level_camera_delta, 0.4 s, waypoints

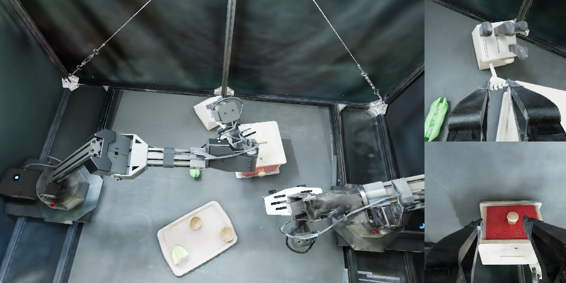R 216 813 206, -3 94 35, -99 2 -15, 45. L 53 771 399, -21 63 74, 92 -12 37, 18. Camera 940, 2 91 42, 100 -2 0

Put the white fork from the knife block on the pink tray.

R500500500500500500501 L482500453487552513497
